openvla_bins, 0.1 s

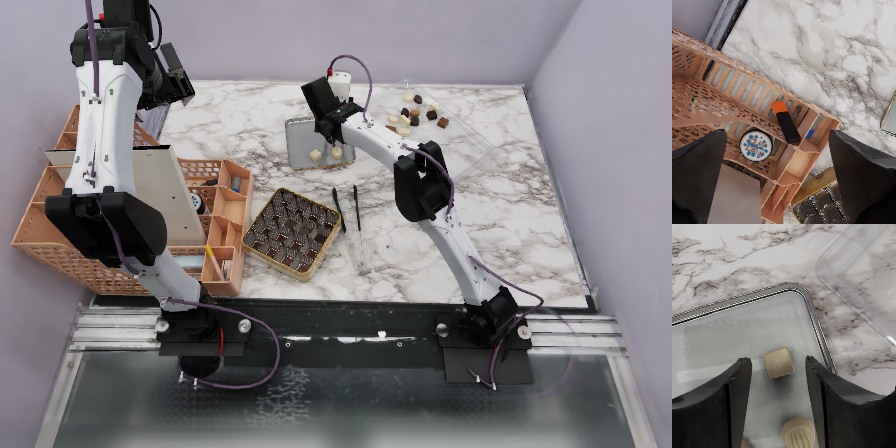R -4 -283 1048, 8 -44 89, 99 11 -3, 43. L -354 -238 750, -33 -12 94, 87 -44 25, 86. Camera 839, 0 -48 -88

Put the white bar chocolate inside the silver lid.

134 126 126 129 124 118 127 128 128 128 128 128 128 253
